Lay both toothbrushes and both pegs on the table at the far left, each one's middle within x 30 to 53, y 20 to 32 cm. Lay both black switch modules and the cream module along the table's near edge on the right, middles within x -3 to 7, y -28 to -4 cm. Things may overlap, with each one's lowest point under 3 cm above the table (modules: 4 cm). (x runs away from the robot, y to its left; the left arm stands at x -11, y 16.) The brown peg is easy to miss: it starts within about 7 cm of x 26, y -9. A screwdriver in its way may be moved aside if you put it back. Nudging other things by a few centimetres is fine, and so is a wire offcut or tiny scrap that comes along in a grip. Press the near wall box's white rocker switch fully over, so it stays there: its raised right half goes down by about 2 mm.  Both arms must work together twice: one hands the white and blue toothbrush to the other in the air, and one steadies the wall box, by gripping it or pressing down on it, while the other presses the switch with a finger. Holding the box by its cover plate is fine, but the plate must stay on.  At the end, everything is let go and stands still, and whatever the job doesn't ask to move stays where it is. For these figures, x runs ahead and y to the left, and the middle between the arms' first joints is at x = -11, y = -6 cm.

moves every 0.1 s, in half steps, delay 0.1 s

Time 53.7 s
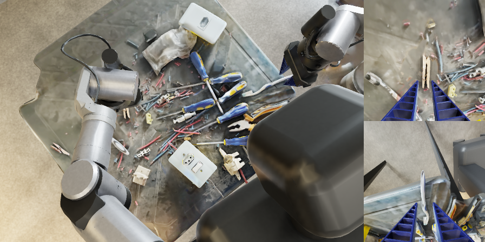C579 R569810338483598494534500406030e634710313 L456810320498599511599500517025e458712256

L504536501
L500530497
L500516497497500500495
L500504497498500499495
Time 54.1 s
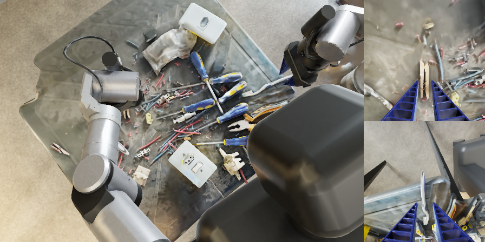C579 R569810338483598494534500406030e634710313 L456817320498599510599500516024e463714258

L502498501500500500492
L500500500500500500492
L498500499500500500492
L498500499500498500493
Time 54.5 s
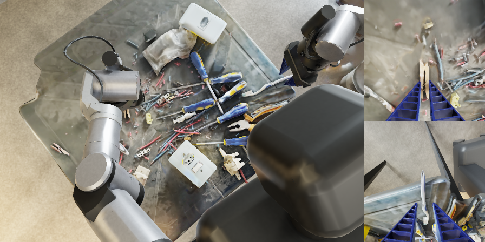C579 R569810338483598494534500406030e634710313 L456816320499599510599500515015e463714259

L500500500500500500494
L498500499500500500495
L498500499500500500495
L497490498500500500506
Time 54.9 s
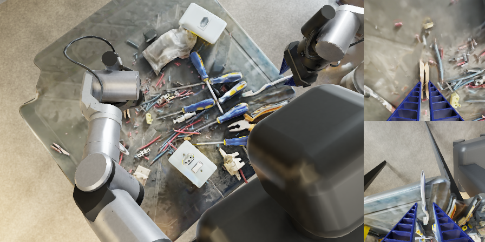C579 R569810338483598494534500406030e634710313 L456816320499599511599500516014e462714258

L497480498
L494462498
L494448495
L492448497
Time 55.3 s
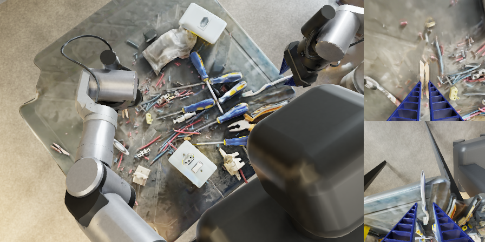C579 R569810338483598494534500406030e634710313 L455810319499600510599500516014e458712256

L496456499
L499474502
L500490503
hold
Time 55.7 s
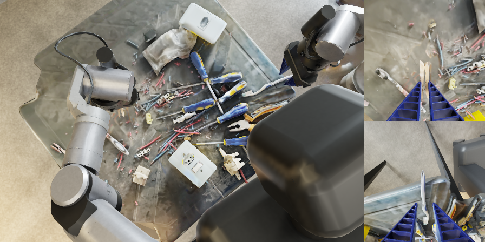C579 R569810338483598494534500406030e634710313 L454804318499599510599500515014e453710253

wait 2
L481498496502496501500
L458498489503492502500
L425502477507482508500
L406502469512474511500
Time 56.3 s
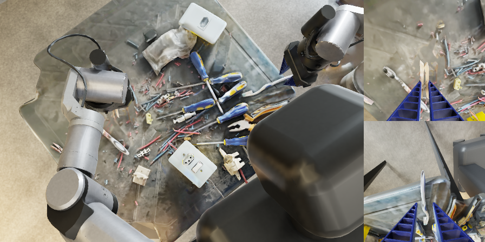C579 R569810338483598494534500406030e634710313 L446804317495599513597502522014e450709249

L391502463516468512500
L388502463519466514500
L385502461519466511500
L389504461519470509500
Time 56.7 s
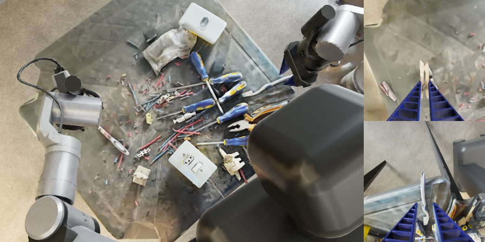C579 R569810338483598494534500406030e634710313 L423804310482596523589505546014e443709238

L388510463512480507500e493512462
L394520462506490505500e503514485
L430538474503492502500
L467552484
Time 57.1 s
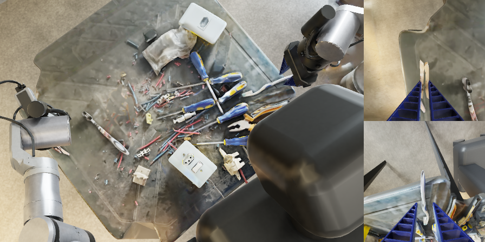C579 R569810338483598494534500406030e634710313 L402807303476593528584506555014e442711233

L498546496
L495530496
L497514500500500500514
L500506500498500499512
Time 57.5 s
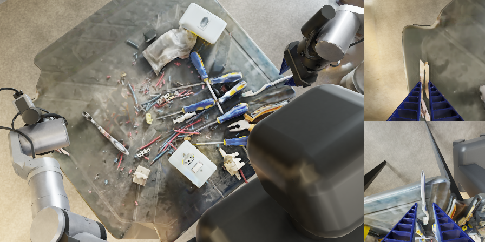C579 R569810338483598494534500406030e634710313 L402814303476593527583505555016e445713236

L500500500500500500508
hold
hold
hold
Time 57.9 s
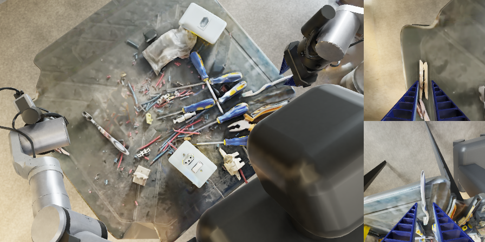C579 R569810338483598494534500406030e634710313 L402814303477593528583505555026e445713236

hold
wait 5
L504480498
L506460495
L538446493496498495500
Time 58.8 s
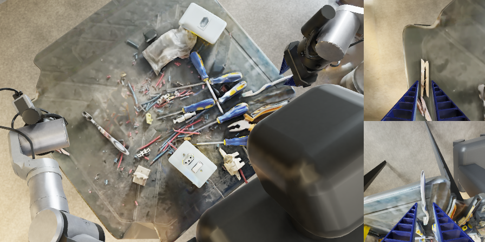C579 R569810338483598494534500406030e634710313 L402810302476593527583505556026e443712234

L570442492494494491500
L602460495491490486508
L618480494487486481508
L624488496485486479505
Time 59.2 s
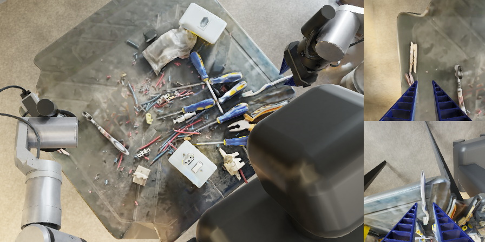C579 R569810338483598494534500406030e634710313 L420802299483597518577502563033e440709229

L626488498486484482500
L613510498488486486500
L599530500489490487500e534538528
L553544499493494492500e533536522
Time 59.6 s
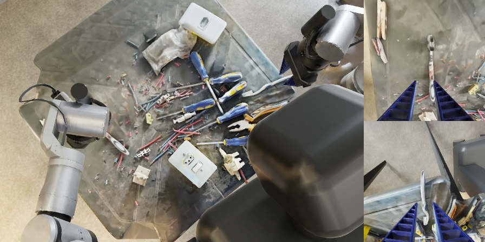C579 R569810338483598494534500406030e634710313 L442804298492599508571500571033e443712233

L516550502496496495500
L496530499
L501510498
hold
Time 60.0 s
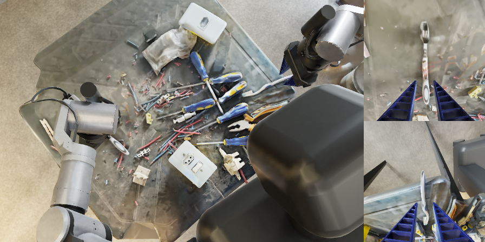C579 R569810338483598494534500406030e634710313 L444810298494600506569500572033e447716236

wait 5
L502516504
L502534504502498501500
L500536500
L499530494
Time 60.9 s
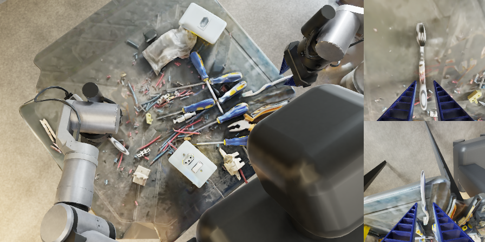C579 R569810338483598494534500406030e634710313 L444814300494600507569499573033e449718237

L498516496497500500495
L498506496497500500495
L498500499500500500490
L500500497500500500490
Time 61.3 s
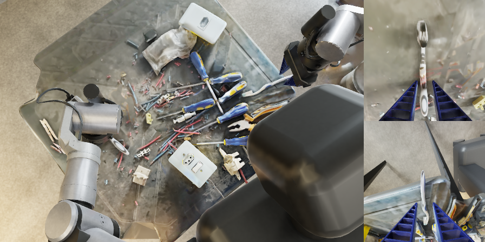C579 R569810338483598494534500406030e634710313 L444816299493600506569500573026e450719238

L500502497500498500490
L497502498500498500490
L498500499500500500491
L498500499500500500493
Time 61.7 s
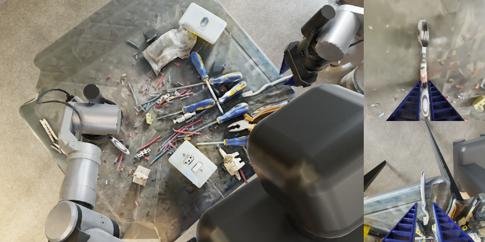C579 R569810338483598494534500406030e634710313 L444817299493600506568500573012e450719238

L500500500500500500494
L500500500500500500495
L500500500500500500495
L494484501500500500505
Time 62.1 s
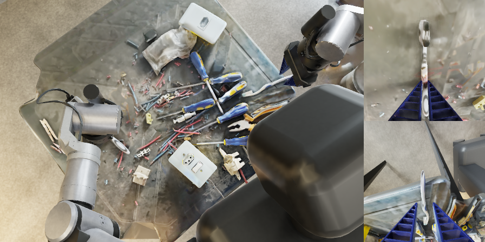C579 R569810338483598494534500406030e634710313 L444817299493600506568500573012e450718238

L490468500
L485450504
L485442507
L490462507
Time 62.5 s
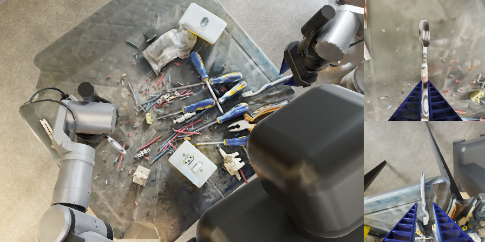C579 R569810338483598494534500406030e634710313 L441808299493600506568500573012e447716236

L498488506
hold
hold
L485500497500504500500
L466500492500508500500
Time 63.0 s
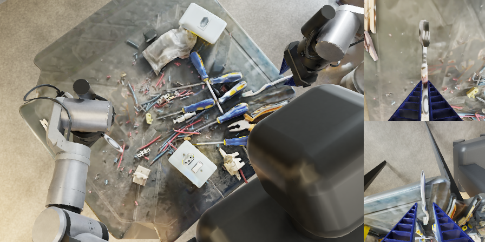C579 R569810338483598494534500406030e634710313 L440807299494600506570500572012e445714236

L433498486500518500500
L416498483500526500500
L405508478499524502500
L409520478500522500500
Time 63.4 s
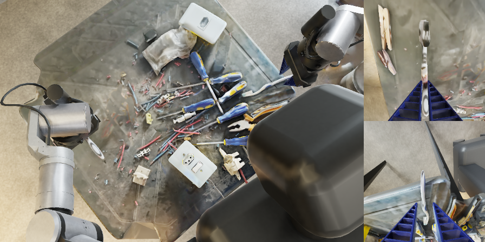C579 R569810338483598494534500406030e634710313 L428807296495600507580500560012e444712236

L442534488500510500500
L476544495
L499536502
L497524498
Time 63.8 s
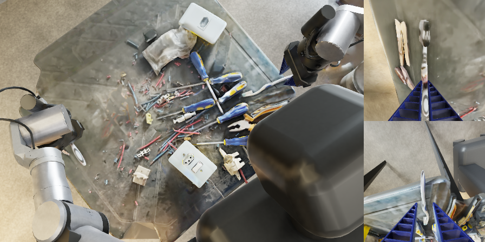C579 R569810338483598494534500406030e634710313 L418814294496600507584500554012e446713240

L497510500500500500514
L502504501500500500512
L500500503500500500508
hold
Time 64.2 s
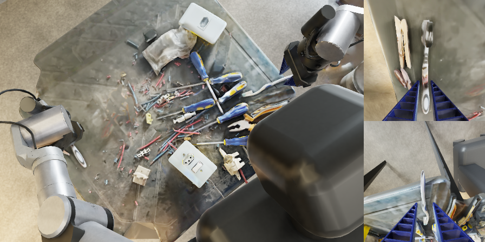C579 R569810338483598494534500406030e634710313 L417816293496600507584500555023e448713242

hold
hold
hold
hold
hold
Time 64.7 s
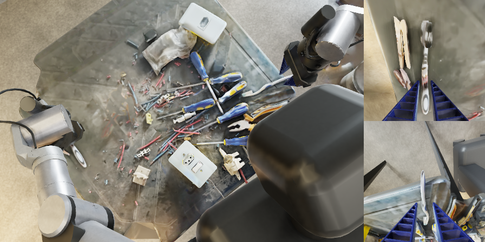C579 R569810338483598494534500406030e634710313 L418816294496600507584500554023e448713242

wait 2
R504516508
R509532514500500497500
R504534508
R497528500
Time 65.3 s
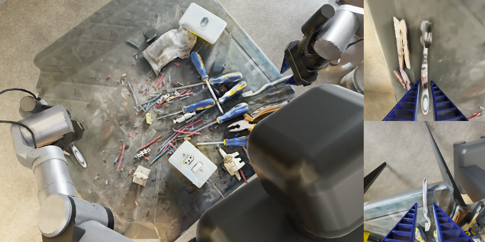C579 R570815340484599494534499406030e633712313 L418816294496600507584500554023e448713242

R497516500502500501494
R498506499500500500494
R500502500500500500488
R500502500500500500488
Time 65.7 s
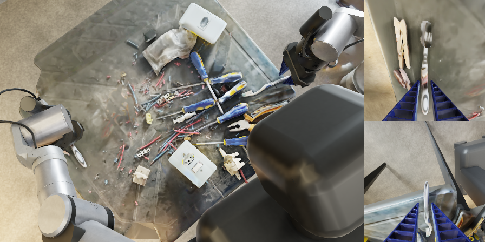C579 R570816340484599494534500406021e631713313 L418816294496600507584500554023e448713242

R498500499500500500488
R498500499500500500491
R498500499500500500493
R498500499500500500495
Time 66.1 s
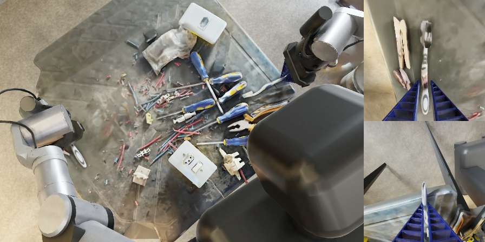C579 R570817340484599494534500406008e631713313 L418816294496600507584500554023e448713242

R498500499500500500495
R498500499500500500495
R498488499500500500504
R500476500
R503452502
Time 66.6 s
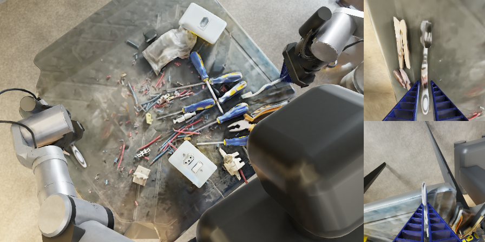C579 R570815339484599494534500406008e632713313 L418816294496600507584500554023e448713242

R502436501
R499438502
R500448503
R502470501
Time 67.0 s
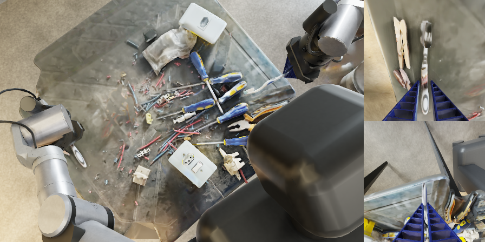C579 R570804339484599494534500406008e635707315 L418816294496600507584500554023e448713242

R500490503
hold
hold
R503500502
R503500502
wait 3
R482498494500498500500 L500476500
R462496487500496500500 L500454500
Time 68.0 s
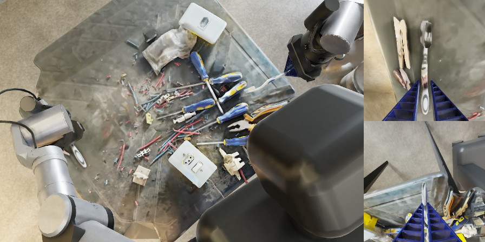C579 R570802339484599494533500406008e635706315 L418816294496600507584500555023e447713241

R423492473500490503500 L526432504501482498500
R404492465499486502500 L560424506504464495500
R386490459499482502500 L584440514505450489500
R383490460502482501500 L592462513505440486500
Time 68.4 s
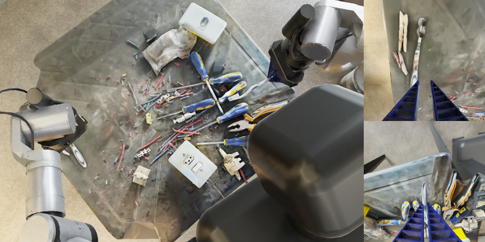C579 R555801334485599493540499408008e627712318 L426803295497600507571497571023e442710233

R382490458502480501500 L589474510504436488506
R385490458500478500500e400544509 L580476509502436487506
R384490462499478502500e393540504 L577478509501436486506
R383490460500478503500 L576480511501436486500e519534484
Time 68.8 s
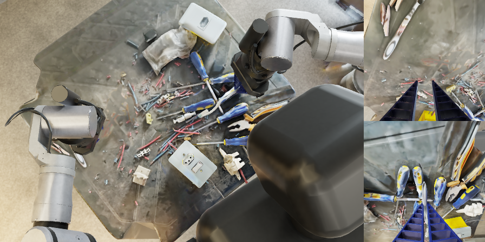C579 R529798324486598490554499416008e605721321 L445796297504599509522490597029e442713228

R387492462502480501500 L579480511501436486505e525538486
R385492461500480500500 L577478509499436484500
R392492465500484500500 L579476511499436484500
R398492467502486501500 L583476511499436484500
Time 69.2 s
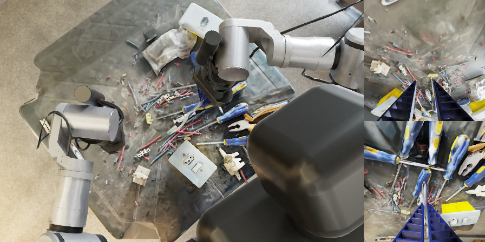C579 R506797316486598488564499423008e584723321 L461792300509599512472491596033e447720227

R423494473502490501500 L591476512496440485500
R443496480500494500500 L595474512496442485500
R471498492 L579478511498458489500
R490498497 L561482508499474492500
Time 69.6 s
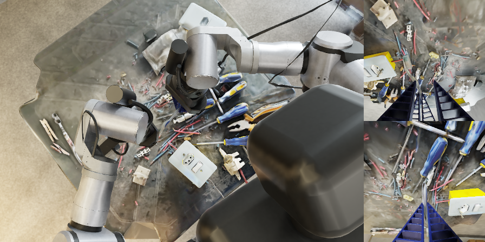C579 R494796312487598487568499427008e571722320 L478788302514598514438498579033e452725227

L529492504500486497500
L509498501
L497502498
hold
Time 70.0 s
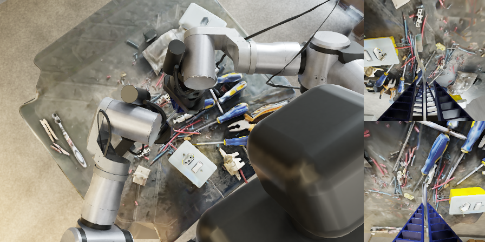C579 R494796312487598487568499427008e570722319 L483786303515598515432499573033e455727228

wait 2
L501514498
L506528499
L510542500498500499500
L510546503
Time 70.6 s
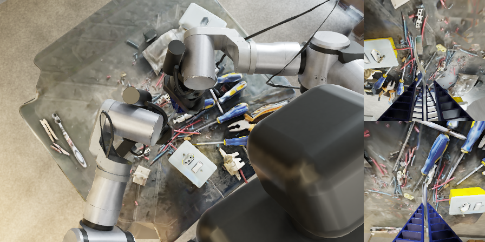C579 R494796312487598487568500427008e570722319 L484791303515598515431499573033e457728228

L508538503
L506528502497502500500
L502514501497502500494
L499504502500500500494
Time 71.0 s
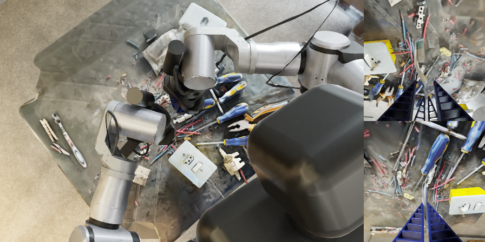C579 R494796312487598487568500427008e570722319 L485797303515598513432500573032e459730228

L499498502501500498488
L500500500500500500488
L499500502500500500488
L499500502500500500489
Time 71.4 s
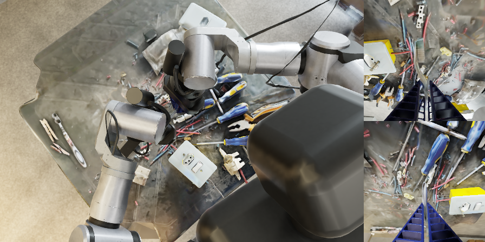C579 R494796312487598487568500427008e570722319 L485797304515598514432500573016e459730229

L500500500500500500491
L500498500500500500493
L500498500500500500495
L500500500500500500495
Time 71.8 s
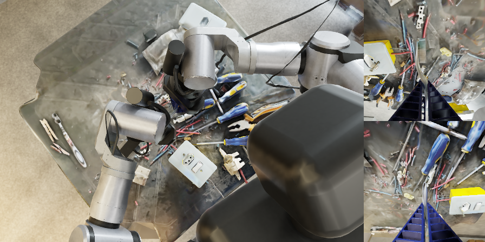C579 R493796312487598487568500427008e570722319 L485797303515598513432500573011e459730229

L500500500500500500504
L500500500
L500500500
hold
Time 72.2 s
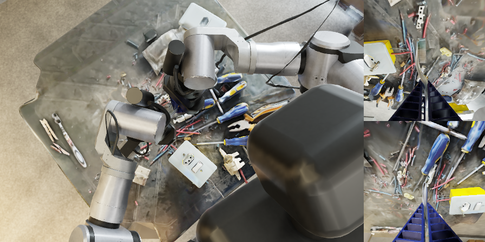C579 R494796312487598487568500427008e570722319 L485797303515598513432500573011e459730229

R500500500500500500524
R500500500500500500524
R500500500500500500516
hold
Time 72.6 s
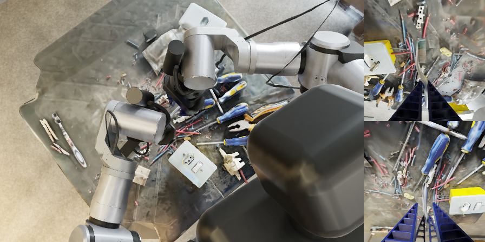C579 R494796312487598487568500427031e570722319 L485797304515598513432500573011e459730229

hold
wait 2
R503480502 L476502500500494500500
R505460506 L451504496500490500500
R535452520 L421508492496466502500
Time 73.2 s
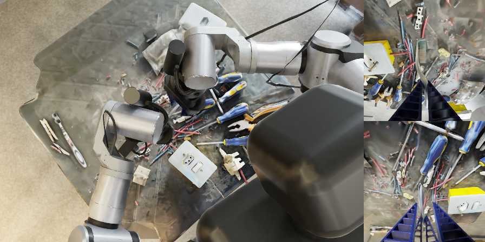C579 R494794312488598487568499427031e572722320 L482797304515598514430500572011e458730228

R566456531 L408512490493444502500
R595474540 L407512492495434504500
R602486540 L415510490495430504500
R611494541 L424508492499430502500
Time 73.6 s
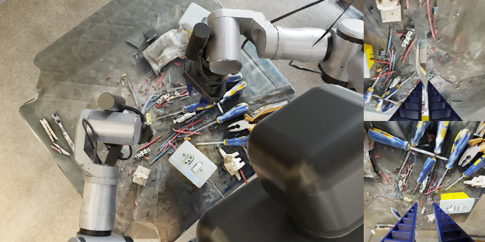C579 R509786319487598488568500427031e585719325 L465798302507599515408500538011e457730224

R609494540 L427510491499430502500e523518489
R603492538 L427512491502430501500e526520494
R599492538 L429510493503430500500
R575494530 L417510491504430501500
